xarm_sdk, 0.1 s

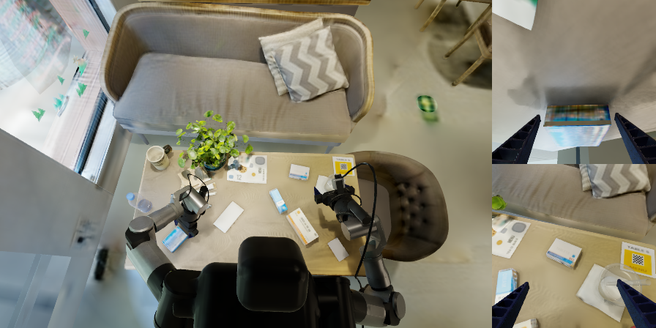R 436 -320 242, 77 21 -60, 28 -96 2, 103. L 253 345 21, -32 28 -90, -65 -76 0, 90. Camera 69 32 1355, 38 1 -92, 3 -100 0
right.set_servo_cartesian([436.2, -319.6, 241.7, 178.2, -52.9, 17.6])
right.set_gripper_position(850)
left.set_servo_cartesian([253.1, 345.0, 21.5, -179.9, 25.2, -40.7])
left.set_gripper_position(738)

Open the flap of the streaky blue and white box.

left.set_servo_cartesian([253.2, 345.1, 20.7, -179.9, 25.2, -41.0])
left.set_gripper_position(691)
